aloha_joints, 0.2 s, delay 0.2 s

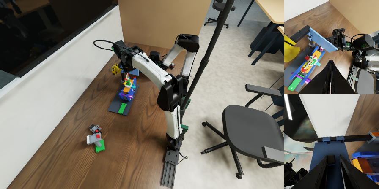R joints 3 93 27 64 -28 90, 410 -149 187, 86 51 -4, -4 -1 -100, 29. L joints -30 111 118 -64 34 9, 358 -66 288, 11 -71 -70, -78 -50 38, 0. Camera 117 508 782, 19 -59 -79, -95 -31 0
[-0.526, 1.932, 2.054, -1.113, 0.601, 0.149, 0.00, 0.056, 1.626, 0.480, 1.109, -0.483, 1.565, 0.31]

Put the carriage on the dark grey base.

[-0.526, 1.932, 2.054, -1.113, 0.601, 0.149, 0.00, 0.005, 1.534, 0.403, 1.114, -0.536, 1.559, 0.30]
